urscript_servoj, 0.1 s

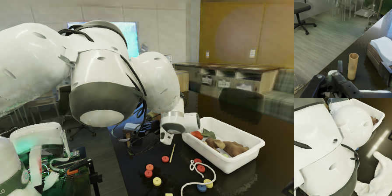R joints -35 71 47 -97 12 112 51, 481 265 141, -54 77 -34, 82 57 0, 64. Camera 261 -432 555, 36 88 -30, 92 -40 -7
servoj([-0.6156, 1.2309, 0.8279, -1.6922, 0.2009, 1.9520, 0.8868])
rq_move(68)

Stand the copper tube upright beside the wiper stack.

servoj([-0.6145, 1.2359, 0.8302, -1.6851, 0.2020, 1.9475, 0.8885])
rq_move(69)
